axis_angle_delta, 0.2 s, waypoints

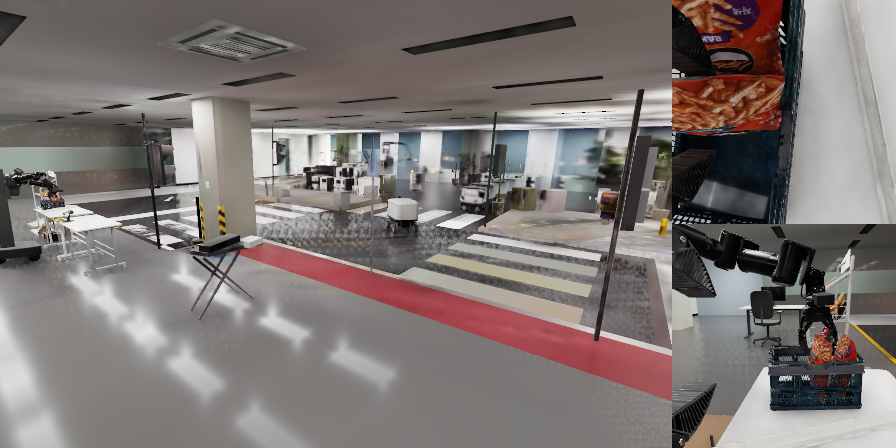R 391 -149 340, -1 97 -22, 1 -22 -97, 76. L 529 357 169, 7 2 -100, -98 -20 -7, 67. Camera -1186 -7449 1100, 77 60 -22, 62 -79 0

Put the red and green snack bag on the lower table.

right position: 0.0 0.0 0.0; gripper: 7.6
left position: 0.7 0.1 0.2; rotation: -0.21 -0.98 0.04 0.1; gripper: 5.7
